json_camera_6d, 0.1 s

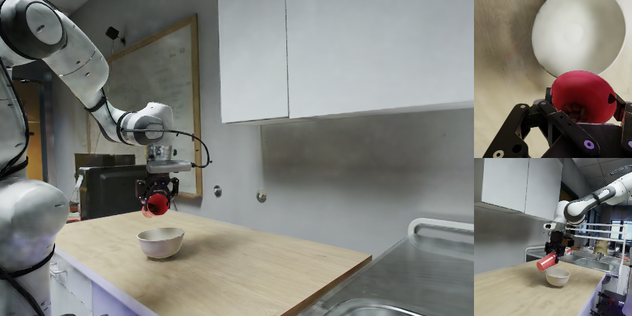R -270 169 1038, -8 98 17, -84 3 -54, 72. Camera 341, -2 -100 -3
{"arm": {"position": [-0.270, 0.169, 1.038], "rotation": [0.530, 0.182, -0.828, -0.844, 0.026, -0.535], "gripper": 0.072}}

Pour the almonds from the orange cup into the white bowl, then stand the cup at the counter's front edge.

{"arm": {"position": [-0.270, 0.170, 1.037], "rotation": [0.530, 0.190, -0.826, -0.844, 0.026, -0.536], "gripper": 0.033}}
